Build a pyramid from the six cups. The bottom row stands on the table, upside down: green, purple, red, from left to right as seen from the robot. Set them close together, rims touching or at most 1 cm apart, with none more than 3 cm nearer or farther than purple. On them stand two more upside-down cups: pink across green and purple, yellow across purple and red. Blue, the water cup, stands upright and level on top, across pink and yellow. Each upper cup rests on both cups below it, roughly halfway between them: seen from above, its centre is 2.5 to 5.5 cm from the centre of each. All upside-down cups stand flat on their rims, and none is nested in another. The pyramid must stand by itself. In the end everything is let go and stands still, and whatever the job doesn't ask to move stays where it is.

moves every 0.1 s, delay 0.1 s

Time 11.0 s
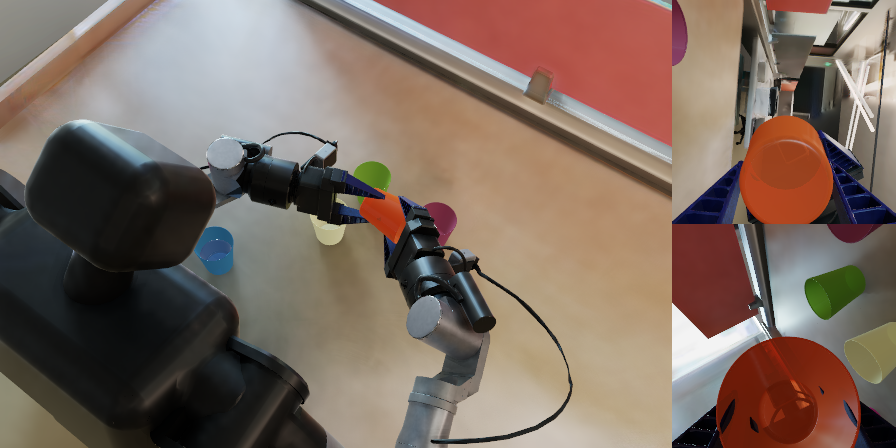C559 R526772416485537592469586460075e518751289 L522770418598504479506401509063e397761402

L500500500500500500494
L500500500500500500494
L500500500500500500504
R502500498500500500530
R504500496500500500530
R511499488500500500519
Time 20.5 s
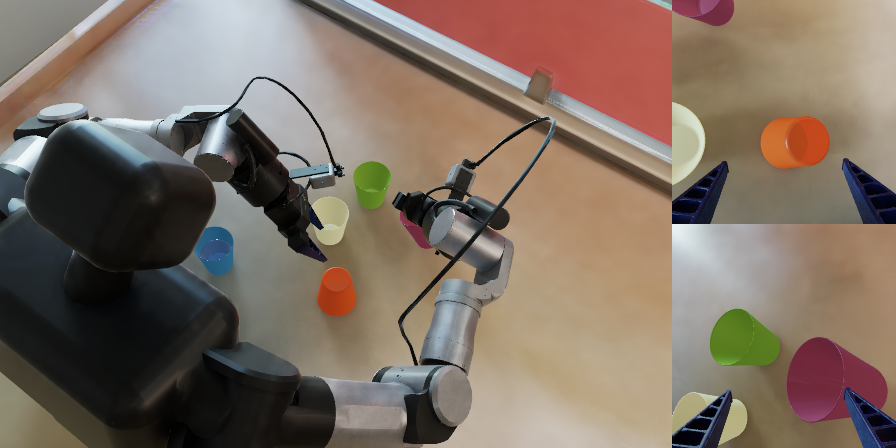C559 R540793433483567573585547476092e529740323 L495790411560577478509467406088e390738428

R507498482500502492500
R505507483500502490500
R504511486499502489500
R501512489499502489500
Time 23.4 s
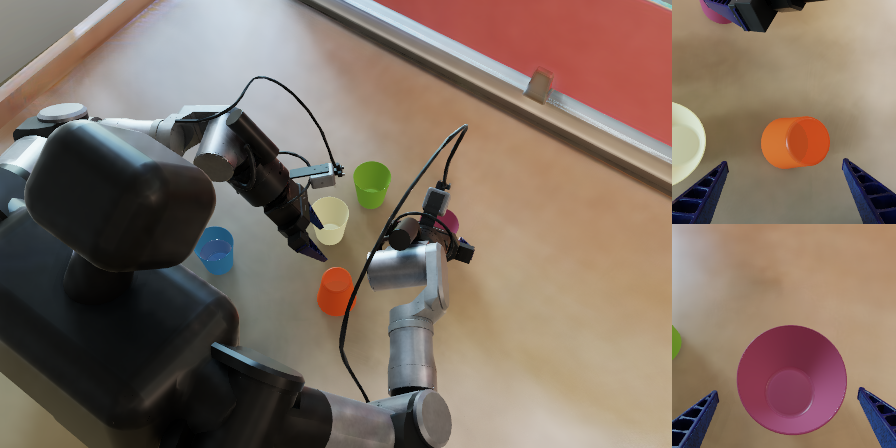C559 R550807428528567569593499463103e522750316 L495790411560577479509467406088e390738428

R502507506
R502506504
R502505504
R502504504
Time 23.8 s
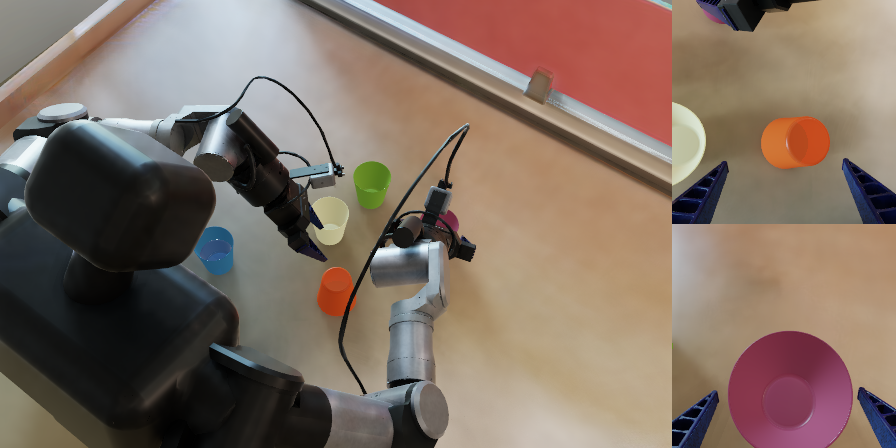C559 R552810430528567569593499463103e522750319 L495790411560577479509467406088e390738428

R501504504
R501505504
R501504503
R501503502
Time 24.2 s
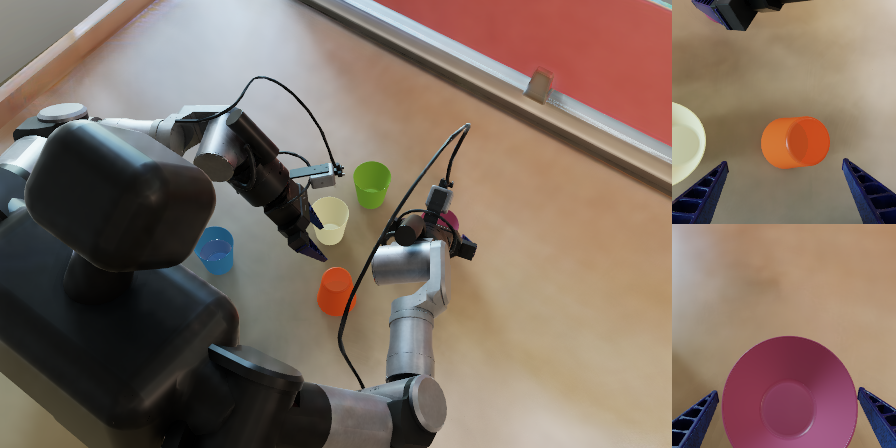C559 R552811432528567569593499463103e521749321 L495790411560577479509467406088e390738428

R500502501
hold
hold
hold
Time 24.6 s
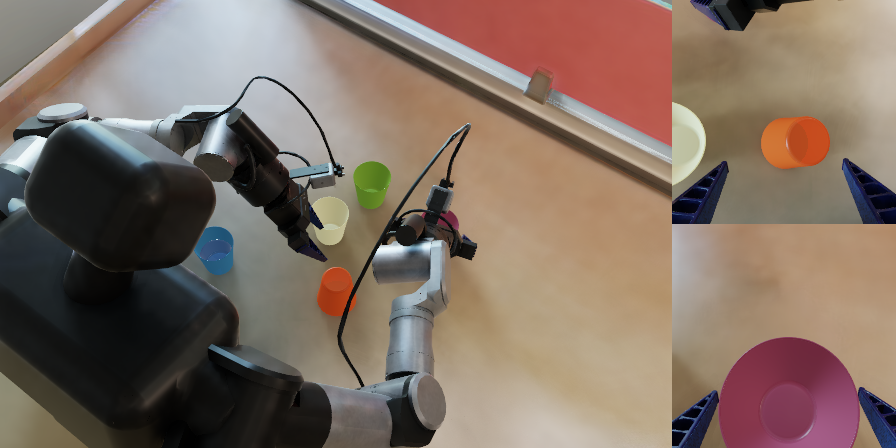C559 R553812432528567569593499463103e521749322 L495790411560577479509467406088e390738428

R500500501499500501466 L500500500500500500515
R500500500499500501466 L500500500500500500515
R500500500500500500479 L500500500500500500509
R500501499500500500494
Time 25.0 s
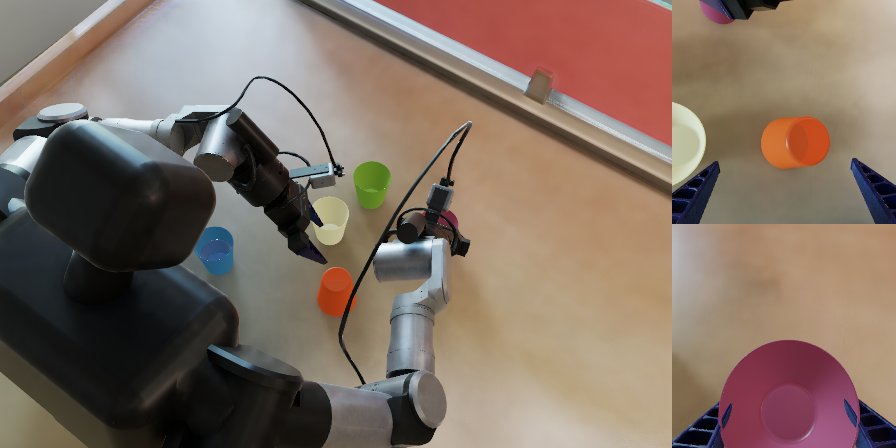C559 R552812432528567569593500463076e521749323 L495790411560577479509467406101e390738428

R501491499500500500494 L501497505497498499500
R501482499500500501494 L501494510494496497500
R501469501503501505504 L501493514492493496500
R500462503505502508500 L501494513491493496500
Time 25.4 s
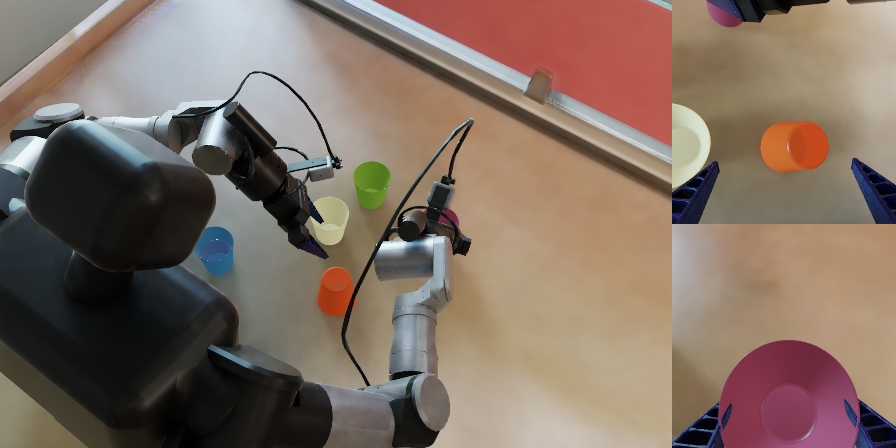C559 R552808432526568569593502463076e523748321 L496789413563574477511462408102e388738428

R501465503505502507500 L501495510493494496500
R498466503506502509500 L500496511493493496500
R496464502507502513500 L500495510491493496500
R498466502506502511500 L501495511492494497500
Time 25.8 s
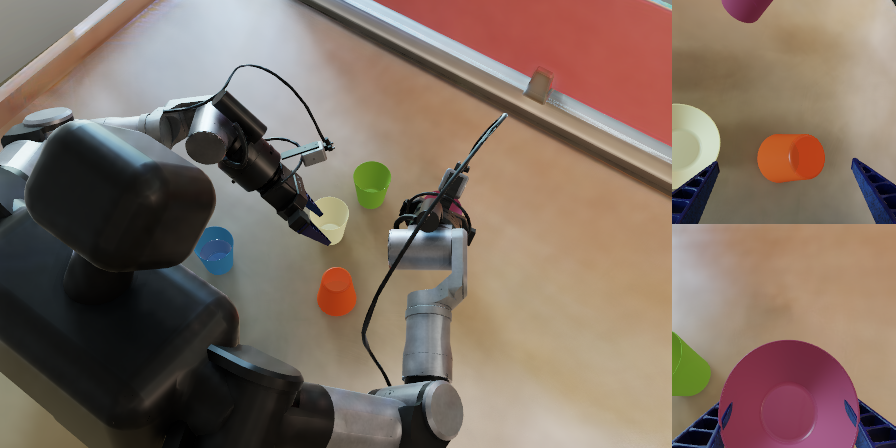C559 R551796432521566572591514461076e526745319 L496786416569568475516452413102e385739427

R491469502506503511500 L501495511492494496500
R480469503507503514500 L501494512491493495500
R483475502506502511500 L500497510492494497500
R480480502507503512500 L501495511491493496500
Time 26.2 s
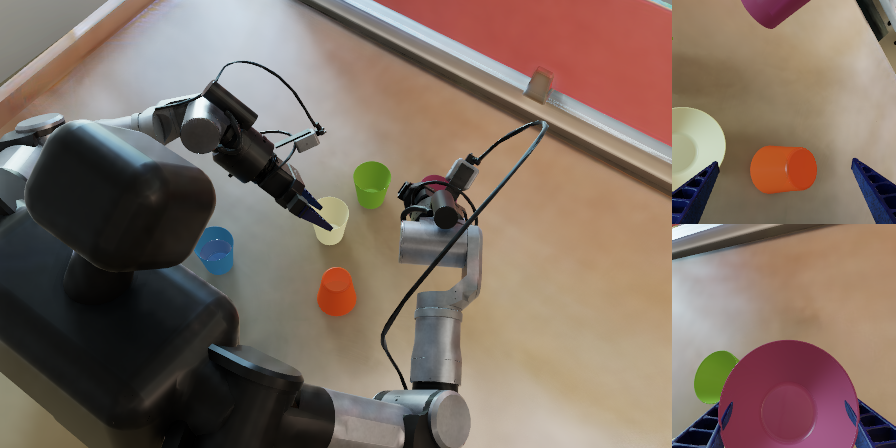C559 R546783433511562578584536460076e528744316 L497784421575560473520440423102e381742426

R472482502508503516500 L502492513489492495500
R467484503509503518500 L501493515488491494500
R469486504510504517500 L501492516488490494500
R472490503510504518500 L501493515488490494500
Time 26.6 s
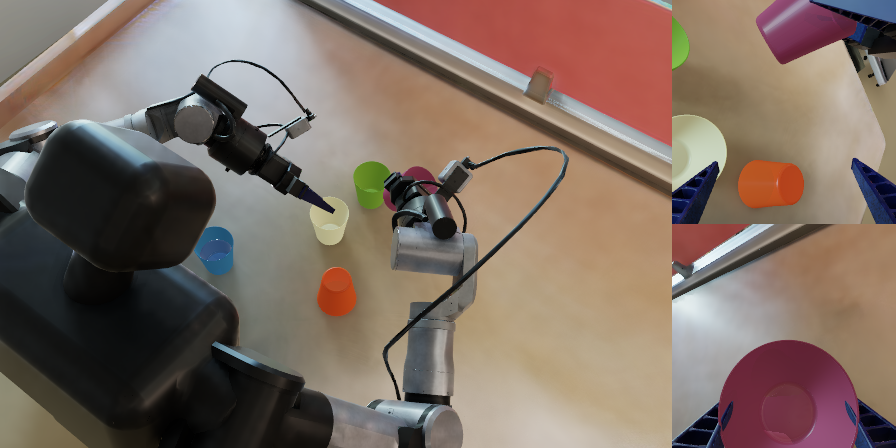C559 R535776434502554584571558461076e525747313 L497780427583550474523428435102e379744423

R475492502509503518500 L502492515488491494500
R482494501509504518500 L501493515488491494500
R484494502509504518500 L501492516488491494500
R488496501509504518500 L502493515487491494500
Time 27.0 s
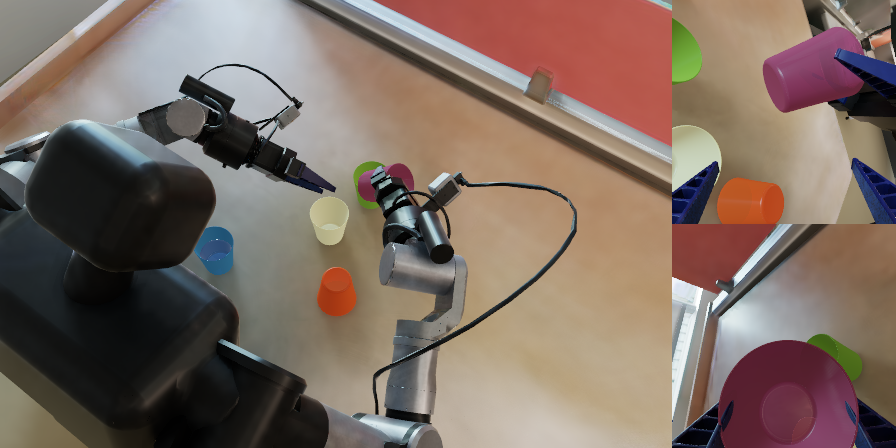C559 R526774435494544590554577466076e519753309 L498777432589539477524417449102e377747421

R490496501509504518500 L502492515487491494500e502512488
R493498500509504518500 L503493514488491494500
R494497501509504518500 L505492514488491494500
R497499501508505518500 L509493512488490494500
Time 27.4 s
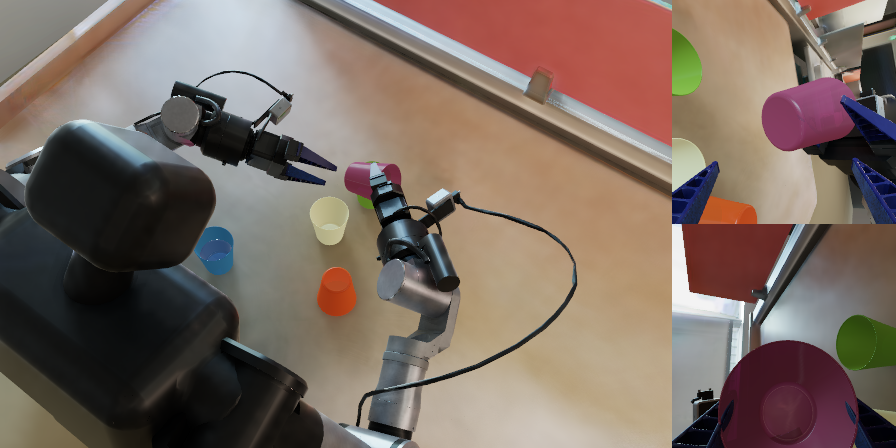C559 R520772435489527595527593476076e512758306 L499774439595526484521407470102e378752416

R497499501509505518500 L512493509487490494500
R497499500508504517500 L514495503487491494500
R497499500507504516500 L515497500488491494500
R498498500505503510500 L514499497488492494500
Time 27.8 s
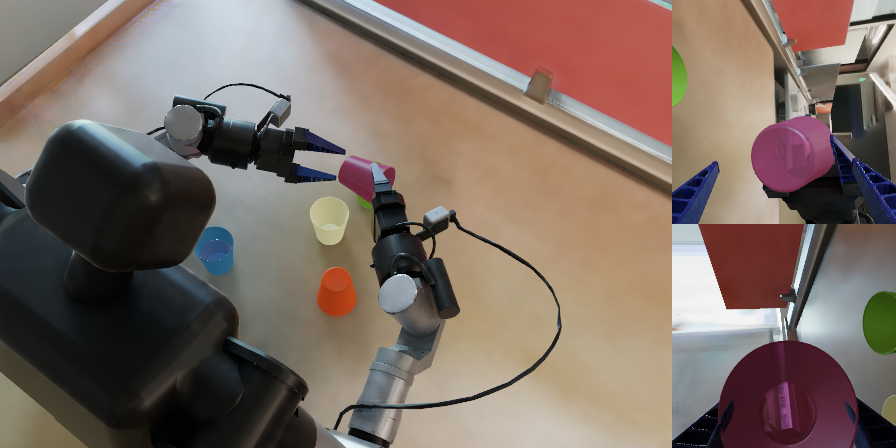C559 R518771435489513599502599487076e504762305 L504771442599516494515402489102e380756411

R498500500503502506500 L512499495488492494500
R500499500502501502500 L510500496489493495500
Re505498497 L508500495492494496500
R502499500e508497497 L507500496495497497500
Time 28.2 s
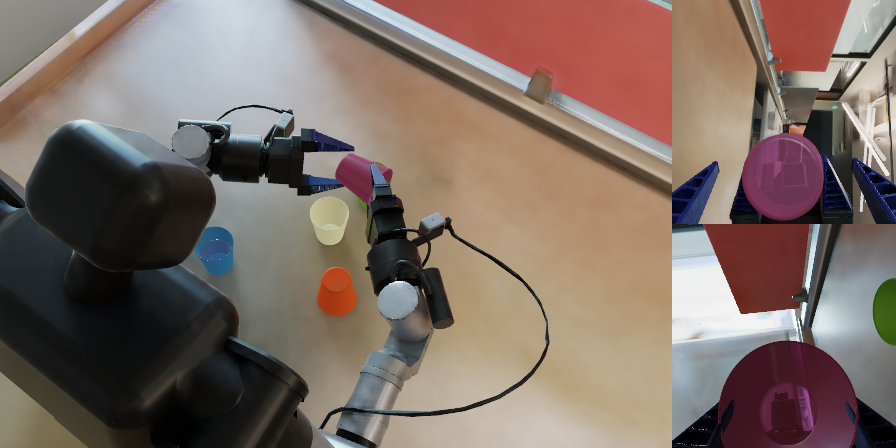C559 R517771435490508599494599491076e500764305 L508770441600508504508400506102e383760405

L506501495
L504501498
L505499498
L506499497
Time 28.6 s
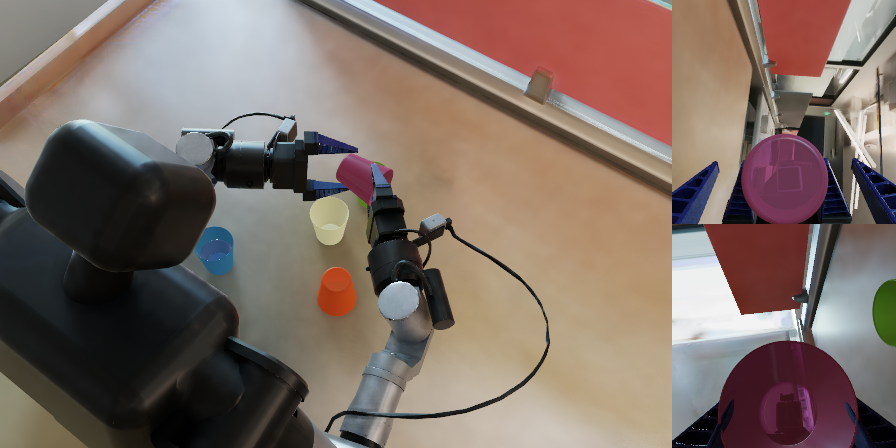C559 R517771435490508599494599491076e502764304 L510771440600506505506401509102e384761403

L505499497
L504500497
L505500497
L505500497
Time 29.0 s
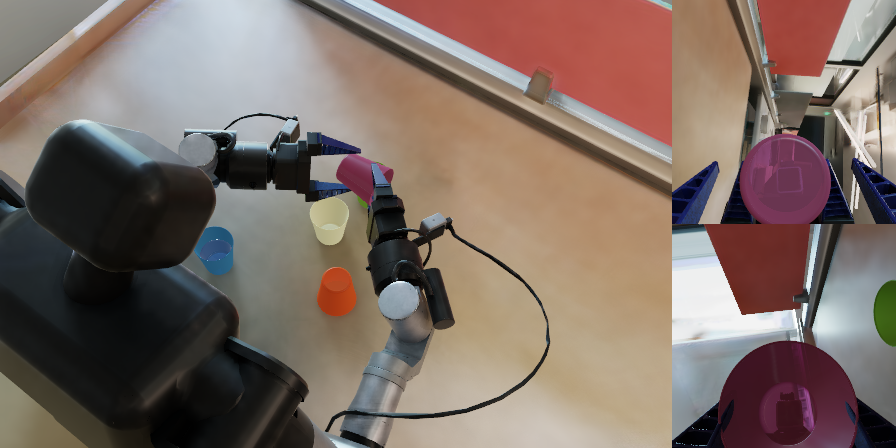C559 R517771435490508599494599491076e502763304 L511771440600506505506401509102e385761403

L503499498
hold
hold
hold
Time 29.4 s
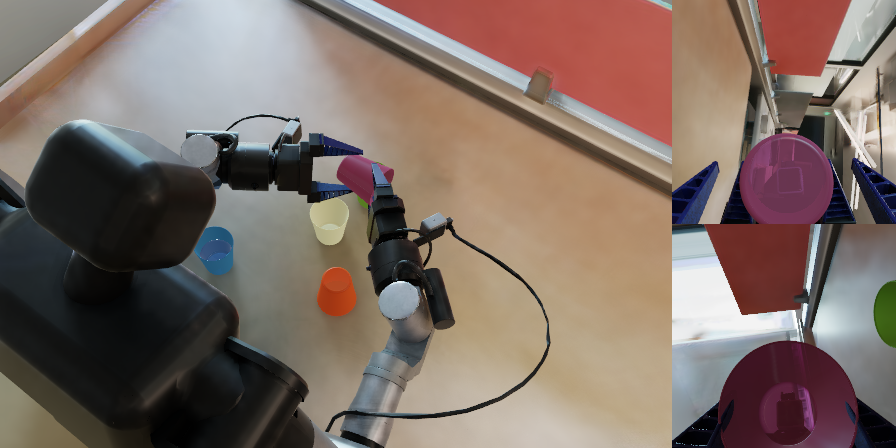C559 R517771435490508599494599491076e502763304 L512771439600506505506401509102e386761403

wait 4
L499500500500500500460
L498500500500500500460
L498500500500500500467
L498501501500500501486
